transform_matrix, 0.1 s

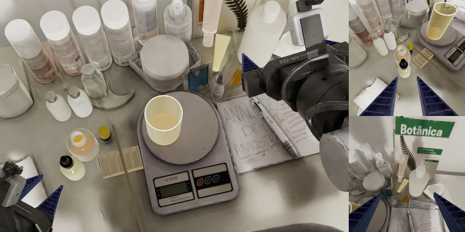R 442 -225 234, 81 12 -57, 14 -99 0, 103. L 311 179 127, 62 -49 -61, -62 -79 0, 38. Camera 142 -5 885, 31 -6 -95, -18 -98 0
right matrix: 0.565 0.144 0.812 0.442 0.080 -0.990 0.120 -0.225 0.821 -0.002 -0.571 0.234; gripper: 0.103
left matrix: 0.484 -0.616 0.622 0.311 -0.375 -0.788 -0.489 0.179 0.791 0.003 -0.612 0.127; gripper: 0.038

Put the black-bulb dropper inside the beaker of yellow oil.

left matrix: 0.484 -0.616 0.621 0.317 -0.375 -0.788 -0.489 0.176 0.791 0.003 -0.612 0.125
